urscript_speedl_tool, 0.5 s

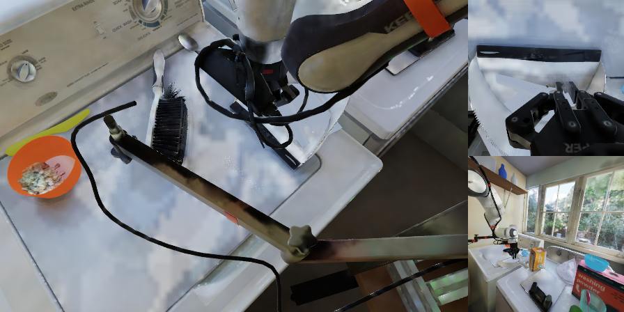R 74 501 389, 12 99 10, -68 1 74, 15. Camera 533, 0 89 46, 100 0 0

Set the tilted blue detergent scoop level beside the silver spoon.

speedl(in_tool([-0.008, 0.096, -0.121, 0.00, 0.00, -0.01]), a=5)
rq_move(79)
